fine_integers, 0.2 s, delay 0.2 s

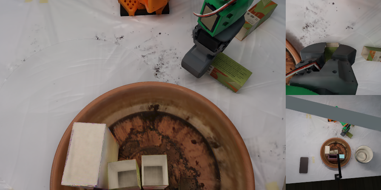R 138 103 29, -5 -4 -100, -73 69 1, 28. Camera 363 -8 359, -42 -1 -91, 4 100 -3
13770,10340,2944,12158,-28270,319,2826

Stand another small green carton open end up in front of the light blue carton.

14356,10728,5255,12187,-28319,289,1834
